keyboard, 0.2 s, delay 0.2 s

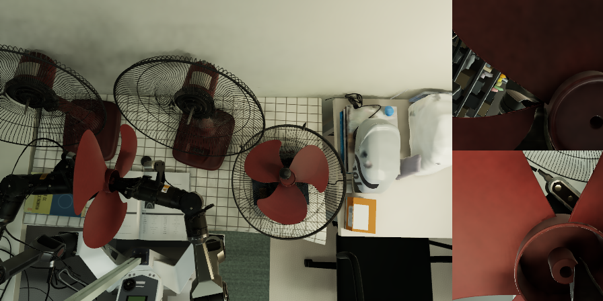R -305 781 30, -97 5 25, 9 99 15, 20. L -331 756 32, 100 5 5, 1 -86 51, 64. Camera 1213, 0 99 15, 100 0 0

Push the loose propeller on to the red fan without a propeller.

R> d15 s6 e3 j1 x1 L> a8 r2 i3 q3 j3 x41
